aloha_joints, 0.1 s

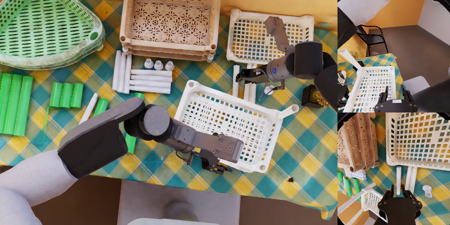R joints 52 36 -76 -64 121 54 -28, 450 -137 58, 0 38 -92, 0 -92 -38, 23. L joints -19 35 54 -117 -3 34 -58, 212 -85 210, -20 -74 -64, -97 25 0, 42. Camera 174 56 1079, 16 1 -99, 9 -100 0
[-0.339, 0.606, 0.943, -2.044, -0.060, 0.586, -1.020, 0.59, 0.902, 0.629, -1.328, -1.124, 2.116, 0.935, -0.484, 0.33]

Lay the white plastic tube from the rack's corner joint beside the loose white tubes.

[-0.342, 0.611, 0.935, -2.052, -0.066, 0.588, -1.024, 0.59, 0.926, 0.640, -1.357, -1.136, 2.152, 0.927, -0.488, 0.35]
